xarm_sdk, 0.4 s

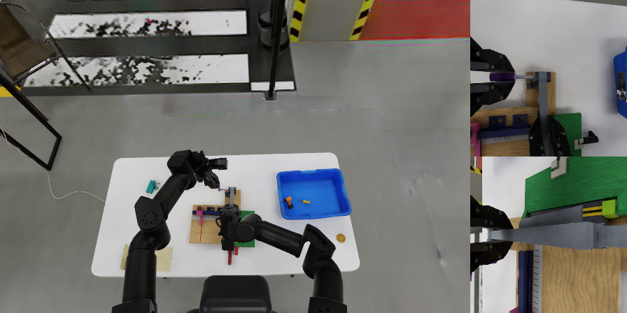R 497 21 77, 57 -1 -82, 2 100 0, 18. L 596 91 112, -1 -33 -95, -100 3 0, 14. Camera 55 -30 1339, 49 2 -87, 1 -100 -2
right.set_servo_cartesian([496.8, 20.5, 77.2, -179.9, 35.0, 179.0])
right.set_gripper_position(147)
left.set_servo_cartesian([596.2, 91.0, 112.4, -179.9, -19.1, -91.7])
left.set_gripper_position(111)

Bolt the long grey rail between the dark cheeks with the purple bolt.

right.set_servo_cartesian([496.8, 20.5, 77.1, -179.9, 35.0, 179.0])
right.set_gripper_position(0)
left.set_servo_cartesian([595.6, 83.3, 112.2, -179.9, -19.3, -91.7])
left.set_gripper_position(0)
